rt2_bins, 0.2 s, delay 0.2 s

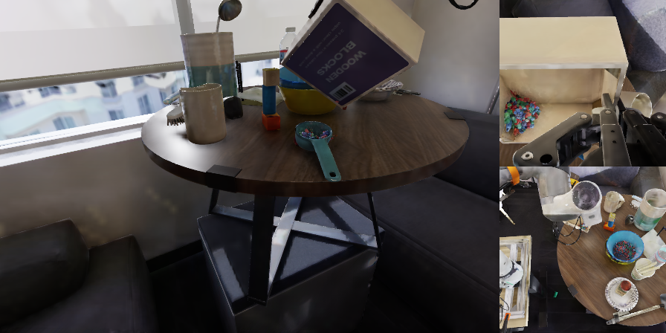R 485 167 208, 10 63 -77, 52 63 58, 6. Camera 209 485 181, 73 -49 -47, -58 -81 -6

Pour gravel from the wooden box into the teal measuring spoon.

0 125 116 108 95 114 132 255
